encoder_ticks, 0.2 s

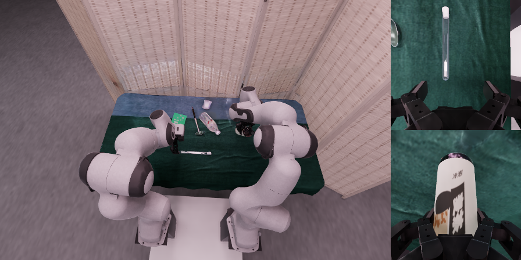R joints -24 21 25 -119 -19 124 -60, 530 -279 119, -21 -13 -97, 47 -88 2, 56. L joints -14 -13 3 -158 -25 145 54, 378 141 152, 0 -26 -97, -100 0 0, 85. Camera -191 6 1254, 53 3 -85, 5 -100 0
1769,2284,2329,697,1828,3453,1366,56,1889,1896,2080,251,1767,3697,2664,85

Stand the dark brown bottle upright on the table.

1828,2354,2303,815,1774,3203,1388,16,1889,1896,2080,251,1767,3697,2664,85
